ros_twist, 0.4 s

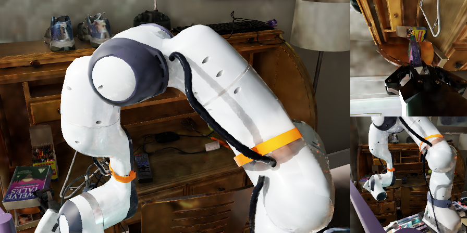R 583 316 89, 99 15 -4, -4 0 -100, 30. Camera -272 450 715, 73 -53 -43, -58 -81 0

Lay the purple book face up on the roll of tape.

twist: {linear: {x: 0.000, y: 0.000, z: 0.000}, angular: {x: 0.00, y: 0.00, z: 0.00}}
gripper: {position: 0.000}
